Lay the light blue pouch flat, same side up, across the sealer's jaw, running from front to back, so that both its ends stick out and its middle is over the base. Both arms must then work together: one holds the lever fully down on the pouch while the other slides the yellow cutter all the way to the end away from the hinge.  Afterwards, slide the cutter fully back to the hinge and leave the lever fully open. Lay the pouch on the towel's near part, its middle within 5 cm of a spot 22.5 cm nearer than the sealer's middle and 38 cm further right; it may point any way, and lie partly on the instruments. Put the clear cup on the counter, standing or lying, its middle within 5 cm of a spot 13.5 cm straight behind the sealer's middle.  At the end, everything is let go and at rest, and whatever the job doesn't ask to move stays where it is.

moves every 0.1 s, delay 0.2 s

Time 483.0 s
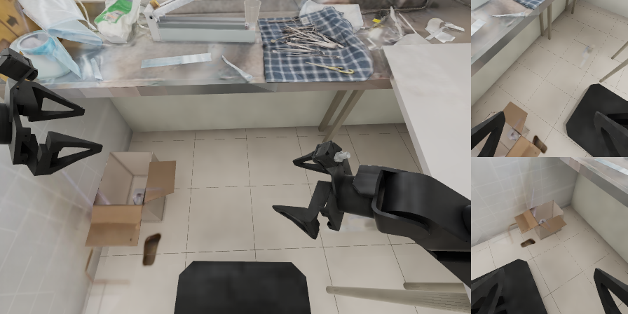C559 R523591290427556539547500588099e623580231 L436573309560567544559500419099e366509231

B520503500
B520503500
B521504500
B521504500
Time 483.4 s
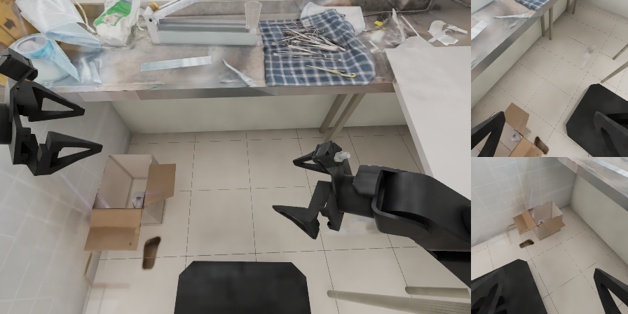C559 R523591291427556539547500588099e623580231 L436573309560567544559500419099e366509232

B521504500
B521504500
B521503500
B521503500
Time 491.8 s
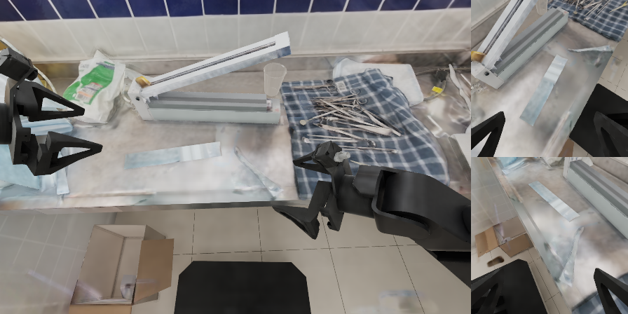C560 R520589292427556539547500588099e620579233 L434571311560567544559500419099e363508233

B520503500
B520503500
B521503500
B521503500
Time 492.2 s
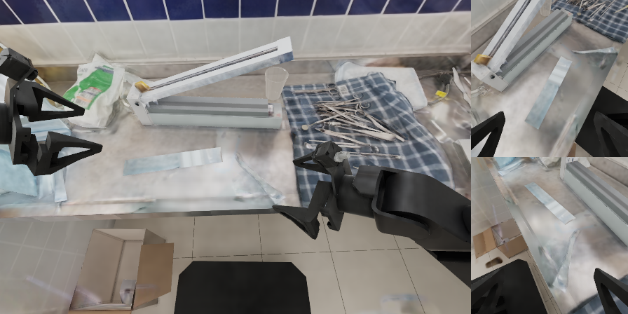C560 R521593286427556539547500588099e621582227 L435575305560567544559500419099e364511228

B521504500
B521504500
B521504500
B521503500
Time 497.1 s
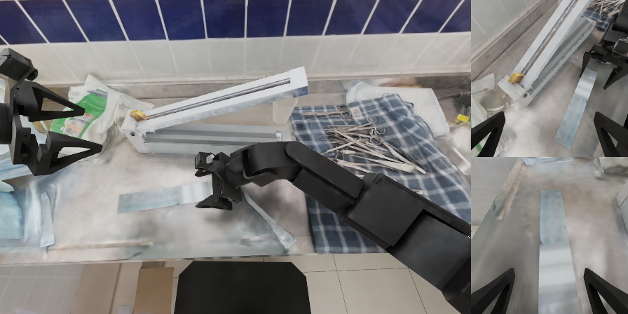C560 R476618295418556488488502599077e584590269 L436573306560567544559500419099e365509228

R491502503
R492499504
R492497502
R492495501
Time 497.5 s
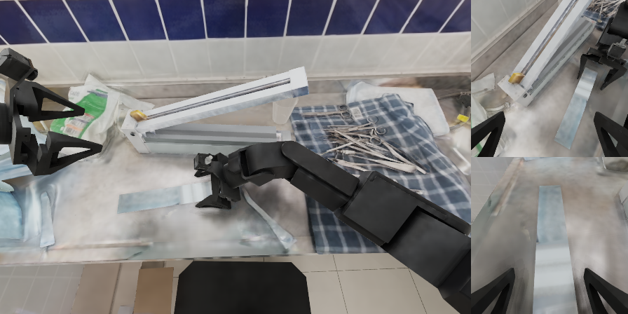C560 R475620296418556488487502599077e583590270 L436573306560567544559500419099e365509228

R492495501
R492495501
R492495501
R494495501
R497498500
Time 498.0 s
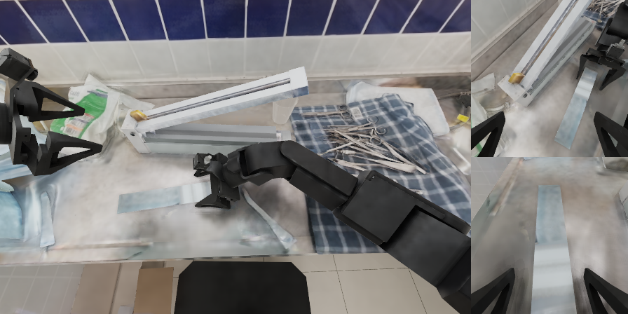C560 R474620296418556488486502599077e583590270 L436573306560567544559500419099e365509228

hold
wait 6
R501504502
R502508503500499501500
R503508503
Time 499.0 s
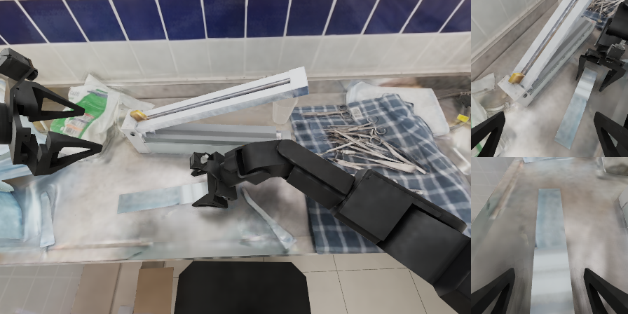C560 R473620296418556488486501599077e582590271 L436573306560567544559500419099e365509228

R503507503
R501506501
R501506500
R501507500499500499500
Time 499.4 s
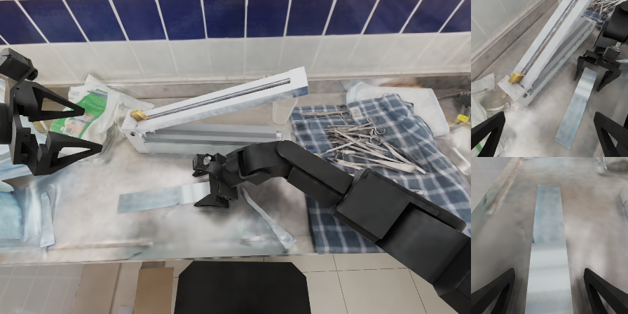C560 R474623297417555487485501599077e581590271 L436573306560567544559500419099e365509228

R500507499
R500506499
R500505499
R501505499
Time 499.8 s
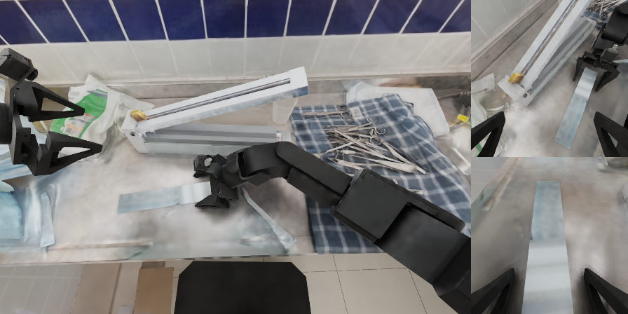C560 R474624297417555487485501599077e581590271 L436573306560567544559500419099e365509228

R501505499
R501505499
R501505499
R502505499
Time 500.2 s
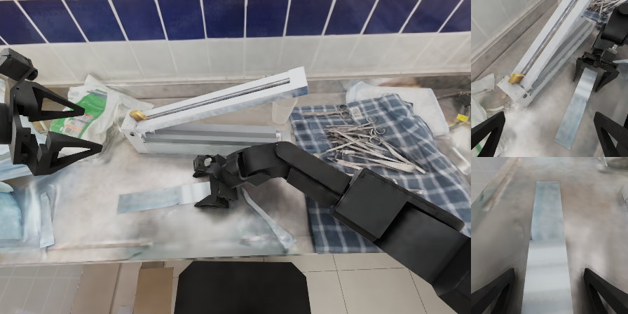C560 R473624297417554487485501599077e581590271 L436573306560567544559500419099e365509228

R502505498498500499495
R502505499498500499495
R502505498499500499492
R503504498499500499492
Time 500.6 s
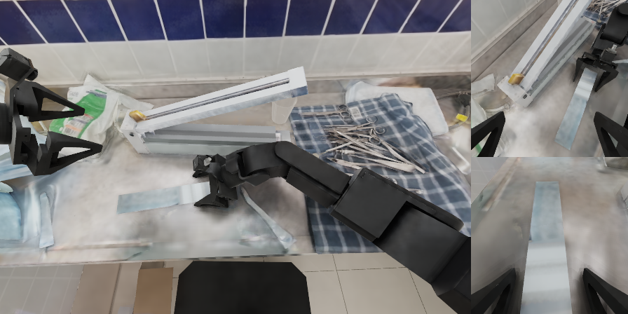C560 R473624297417554487485501599073e581590271 L436573306560567544559500419099e365509228

R503504497499500499492
R503504496499500499492
R502504496499500499492
R502504496499499499492
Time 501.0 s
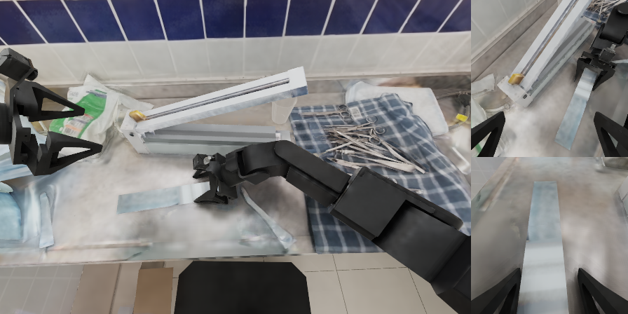C560 R473624298417554487485501599062e580590272 L436573306560567544559500419099e365509228

R502503495499499499492
R502504495499499499492
R502504496499499499492
R502503495499499499492
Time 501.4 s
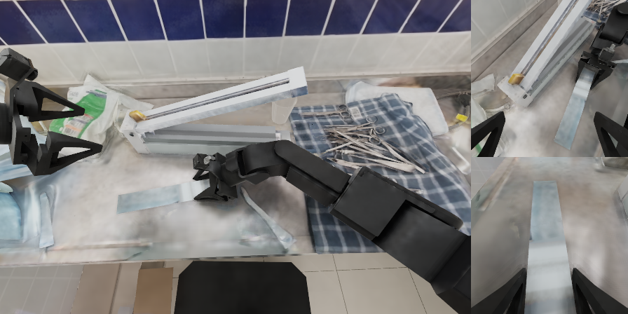C560 R473624298417555487485500599051e580590272 L436573306560567544559500419099e365509228

R502504496499500499495
R502504496499500499495
R502503495499500500506
R502504495
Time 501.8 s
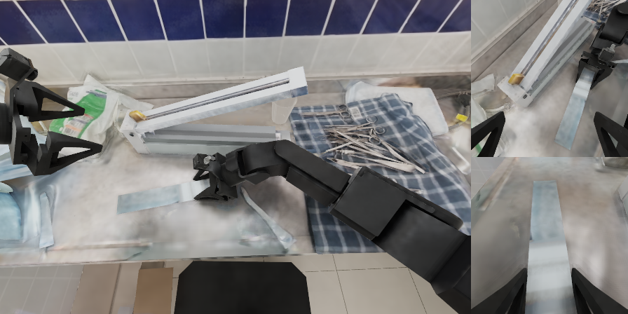C560 R473624298417555487485500599049e580590272 L436573306560567544559500419099e365509228

R501503495
R501503495
R501503495
R501503495
R500503495
R500502495
R501492493
R502480492
R516469493500505501500
R532459498502511503500
R542462502503513503500
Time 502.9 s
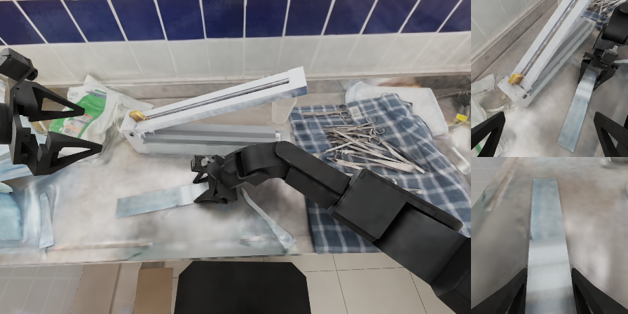C560 R474623295419557486486504599049e582590270 L436573306560567544559500419099e365509228

R540467505503513503500
R534468504503512504500
R522474503504508504500
R525476503504508503500
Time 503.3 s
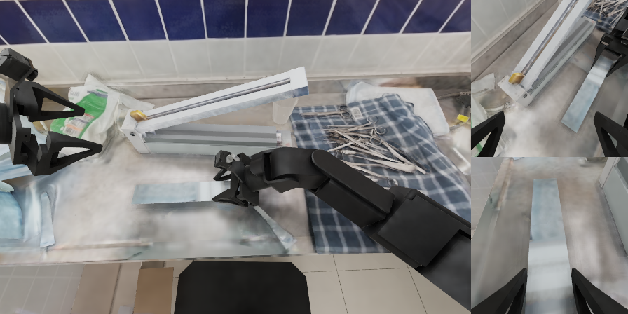C560 R488615294419558500503504600049e595591260 L436573306560567544559500419099e365509228

R530473506503511502500
R539472505503513502500
R527477504504508502500
R524476502503508502500
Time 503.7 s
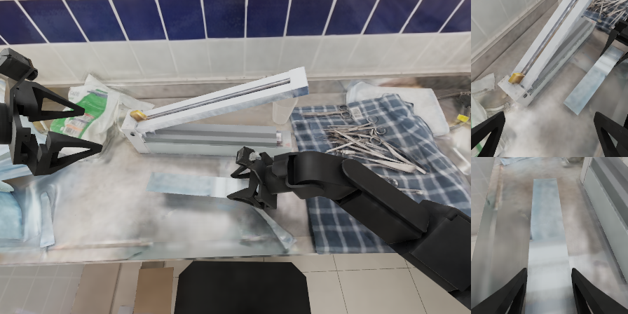C560 R498610294419558511516503599049e604590252 L436573306560567544559500419099e365509228

R529472505503512502500
R536472504504513502500
R532475504504515501500
R524474505504518502500
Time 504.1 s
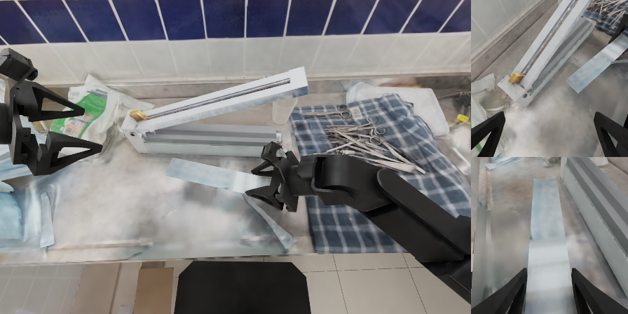C560 R509606295422558523530503595049e611587243 L436573306560567544559500419099e365509228

R514475504504518502500
R510478504504518501500
R502478507505518503500
R493477506504518505500
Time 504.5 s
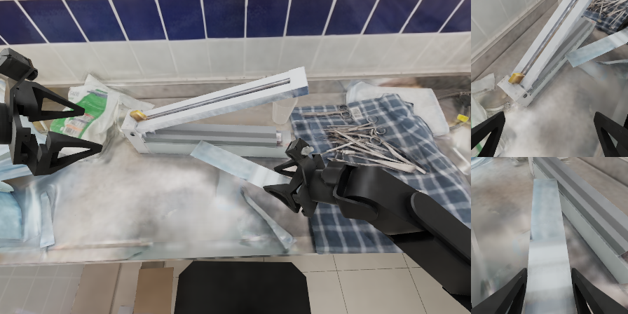C560 R519603296432560542554502584049e614588232 L436573306560567544559500419099e365509228

R490479506504519505500
R490479507504519504500
R489483506503518504500
R487483507503517505500
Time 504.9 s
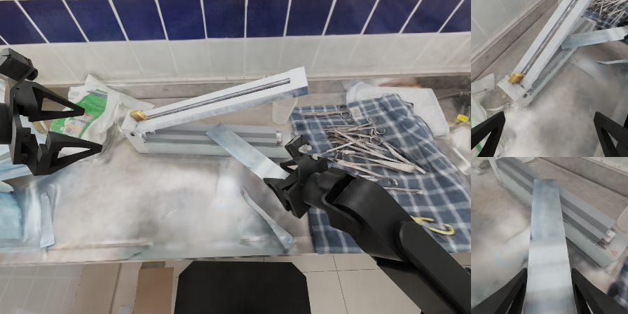C560 R519601299448560561575499566049e604596225 L436573306560567544559500419099e365509228

R487486508502518505500
R487487511503519504500
R486491513501519503500
R487495515500519503500
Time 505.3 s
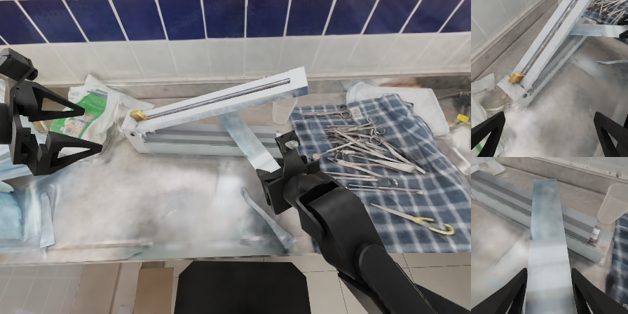C560 R516598301465558574590498543049e585604220 L436573306560567544559500419099e365509228

R486496518501519503500
R485498519501519502500
R484501519500518502500
R485502519500517502500e460499518
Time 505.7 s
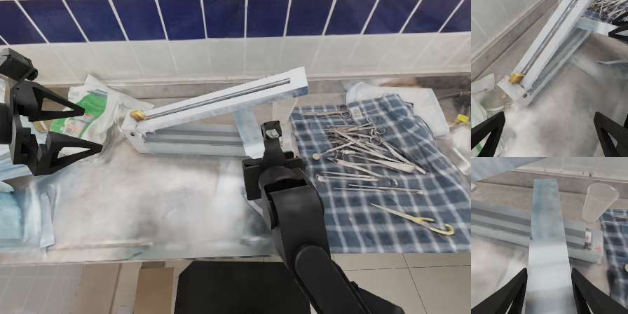C560 R511597307487556582599499517049e564609219 L436573306560567544559500419099e365509228

R492500514500510501500e485498523
R495500513503503499500
R503502509503504500500
R503508506501503500500e509499513
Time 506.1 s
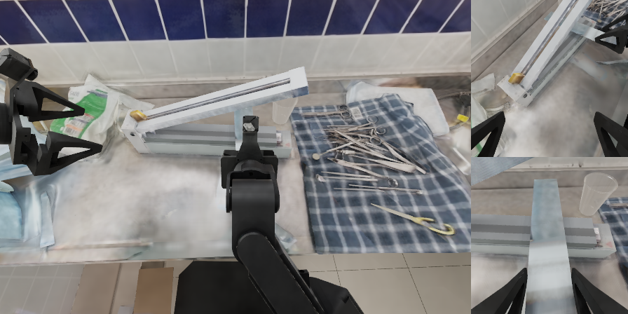C560 R506601311501558581600500499049e550609223 L436573306560567544559500419099e365509228

R503504506502503501500e512499516
R503501508503500499500
R507501508502502499500
R506502507502503500500
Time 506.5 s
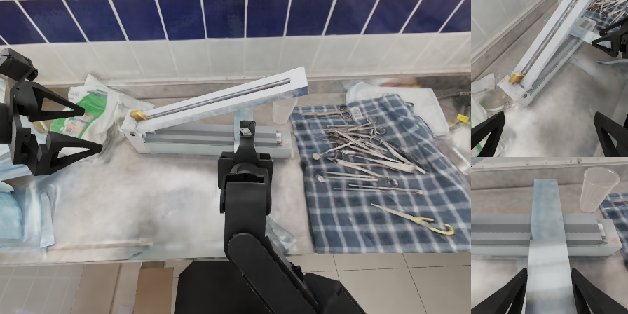C560 R504604312503558581600500496049e551609225 L436573306560567544559500419099e365509228

R505501507503503500500e511498515
R504501506e513498518
R505497508502499498500
R508496507
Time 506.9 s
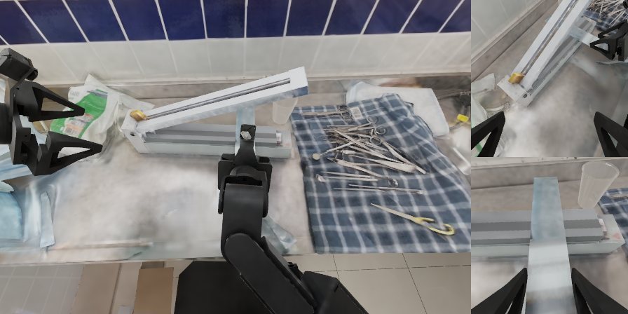C560 R504607312505558582600501493049e552609227 L436573306560567544559500419099e365509228

R508495506
R508495506
R508495506
R508495506
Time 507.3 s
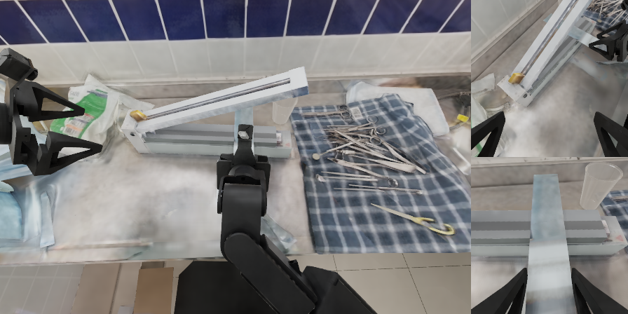C560 R504607312505558582600500494049e554609229 L436573306560567544559500419099e365509228

R507495506
R504495504
R503496503
R503497502
R502497502
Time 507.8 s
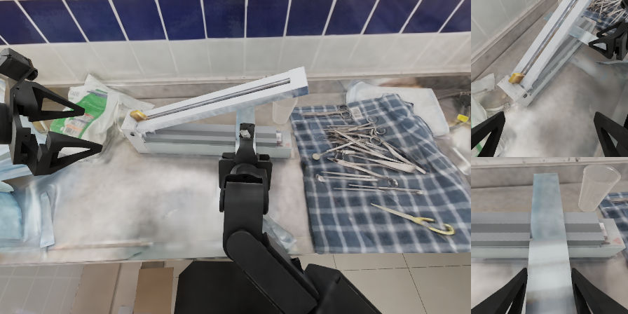C560 R505607313505557582600499494049e555609230 L436573306560567544559500419099e365509228

R501497501
R501498500
hold
hold
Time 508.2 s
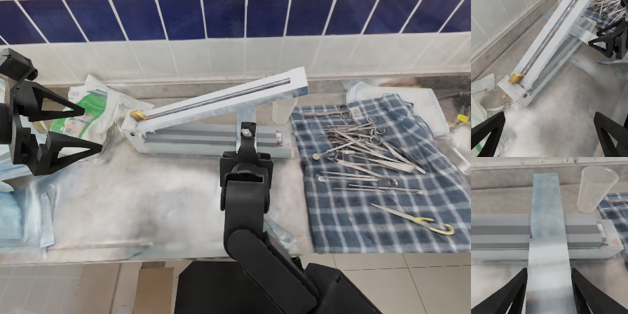C560 R506606314506557582600499493049e555609230 L436573306560567544559500419099e365509228

hold
hold
R500500500500500500527
R500500500500500500527
R500500500500500500517
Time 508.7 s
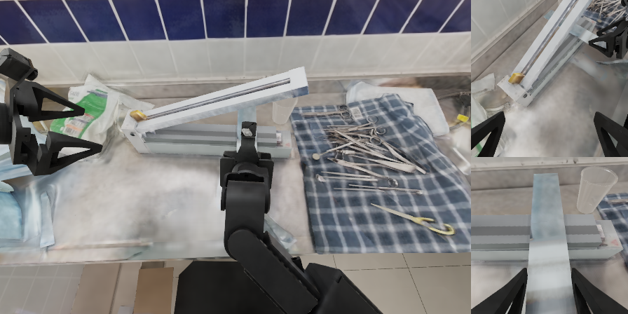C560 R506606314506557582600500493054e555609230 L436573306560567544559500419099e365509228

hold
hold
hold
hold
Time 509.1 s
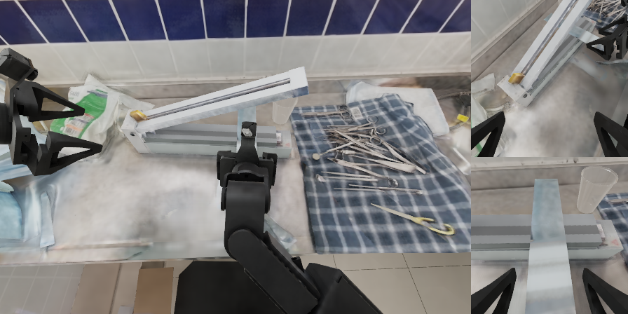C560 R506606314506557582600500494074e555609230 L436573306560567544559500419099e365509229

R500489496 L501501502500502500500
R500479493 L501502505500503500500
R505468493503493501492 L500504512500504500492
R508467492503486503492e533497512 L500506516500506501492
R518468494505483502485 L499506519501506502490
R519469495506482501486 L499505520501506501495
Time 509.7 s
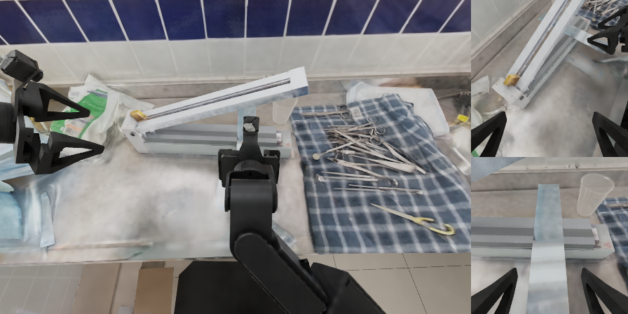C560 R507600311500558581600500500069e558609231 L437574307563567539554498416093e365510231

R517470494505481501485 L499505519501506501491
R516469494505481501487 L498505521501506502494
R520467498506482501485 L499504520501506501490
R521466500506482501486 L499503522502505501494
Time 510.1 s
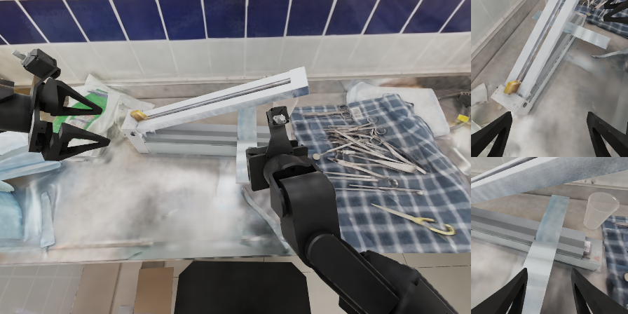C560 R513591309476556580596502527045e581604237 L438578311566568532545498411081e366513239

R523463503507483501485 L498504521501505501491
R522461504506483501487e552464513 L499503521501506501494
R521460508507486501486e543464512 L498503521502505501490
R520460512507488502491 L499502519502504501494
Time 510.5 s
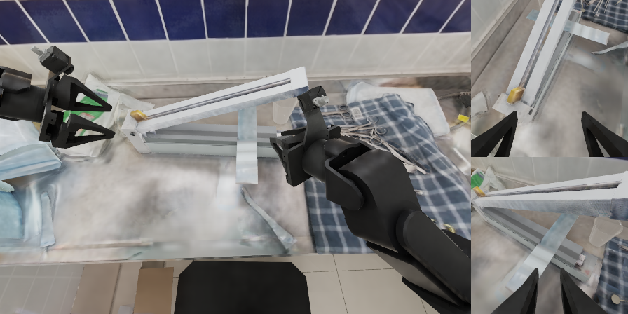C560 R520580308452551571584503554021e603592244 L438580317568569525536498407069e368516247

R515468511505490501500 L498501515501503501500
R514470518505492500500 L500501515501504501494
R506472521503489502500 L500502516501505501494
R510478526503494501500 L500501515501503501500
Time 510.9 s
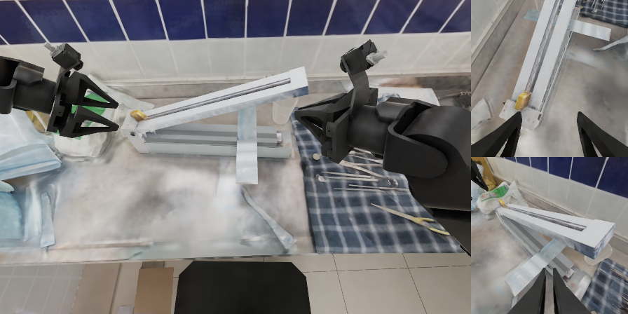C560 R525566310437545563571502570008e618579248 L439582321569569520529498404060e370518254

R506489533501496500495 L500501515502502501495
R494494535500494500495 L500502512502503501495
R493493540501495500500 L501502513501503500500
R492508533499495501500 L502503514501504501500
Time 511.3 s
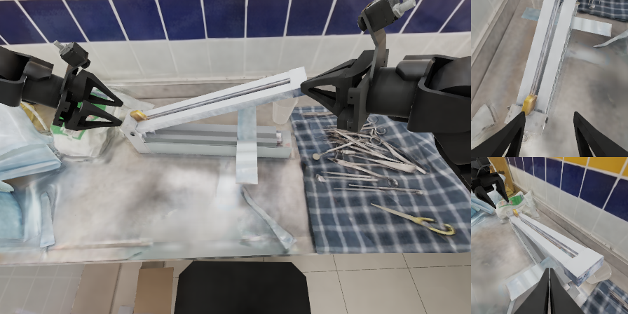C560 R526557317428541555561500579000e622571254 L439583325570570516523499403052e372519259

R494523528498495501500 L501505516501504501500
R502536517496498501500 L503503515501504500492
R508541509496501501500 L502504513501502501492
R509542500496500499500 L501503511501502501500
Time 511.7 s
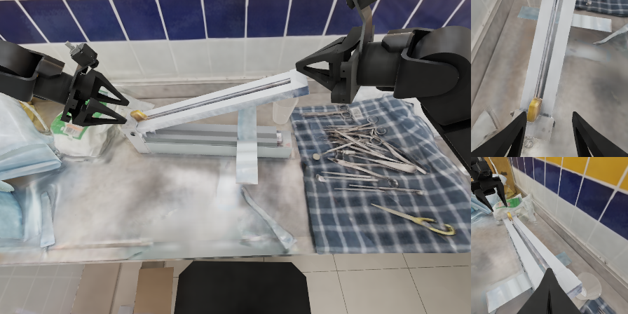C560 R526559329423539551554497584000e621569260 L440586328571570511516499401049e375521264

R512545501496501498500 L502503508
R512546502497501498500e502509482 L504504508
R513552500496502497500 L504505506501501500500
R509537501496502499500 L503504504
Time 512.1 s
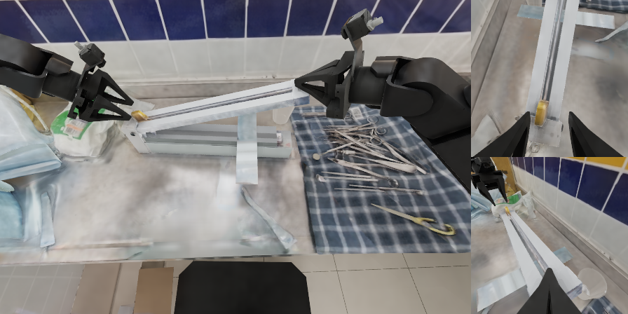C560 R528570329421537550553499585000e622571255 L441588330570570509514499401042e377522268

R506533501497501499500 L503506503
R506537501 L504508501
R508548500496502498500 L505509501
R505542499495501498500 L505507501
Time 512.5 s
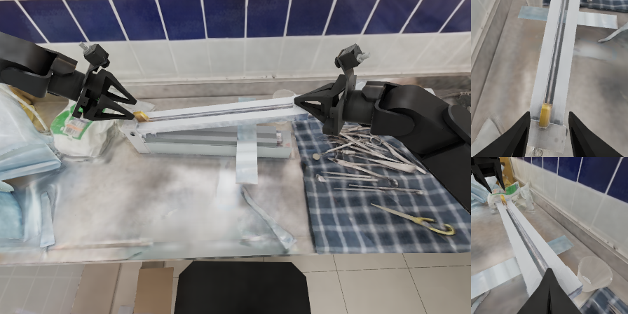C560 R530581330421536550553499585000e622573251 L442589332571570509513501401042e378523269

R502535498496501498500 L504506501
R500531498497501499500 L504506501
R499532496496500499500 L504506500
R499530497496500498500 L504505500
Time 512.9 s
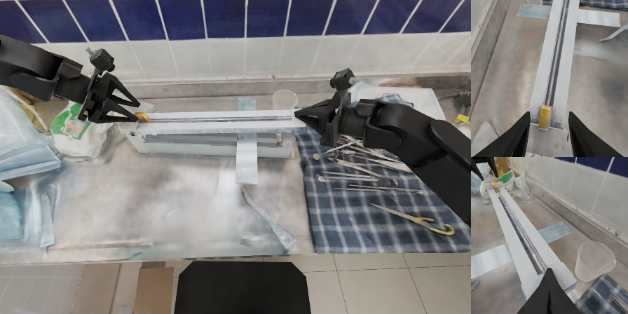C560 R533591330423537551555499584000e622575248 L443591332571570509513500401042e378524270

R497525497497500499500 L504504500
R495522496 L504503500
R494522496497499500500 L504503500
R494521496497499500500 L503504500
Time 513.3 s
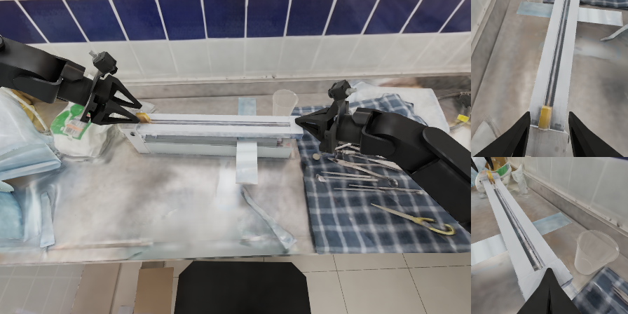C560 R535597331423539551555499583000e622576247 L443592332570570510513500401042e379524270

R494521496497500499500 L504504500
R494521495497500499500 L504503500
R494518495497499500500 L503502500
R494516495497499500500 L503502500
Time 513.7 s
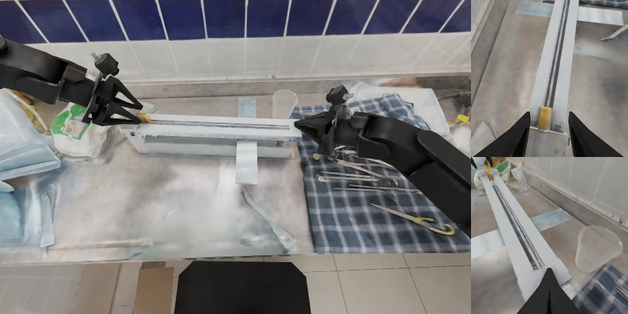C560 R535600331423538551555498584000e621576247 L444593332570570510513500401042e379525270

R494514495497500500500 L503502500
R493512495 L502501500
R493512495
R493511495
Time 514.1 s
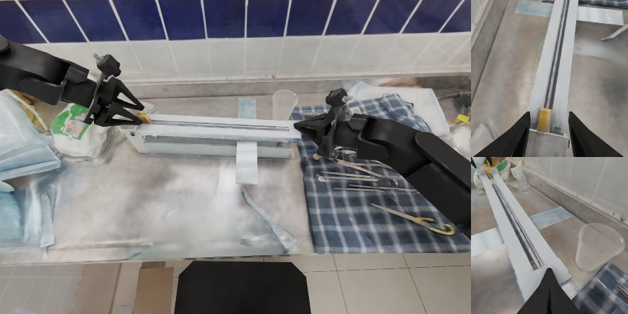C560 R535601331423538551555499584000e621576247 L445593332571570509513500401042e379525270

R494511495
R495510495
R496510495
R496510495
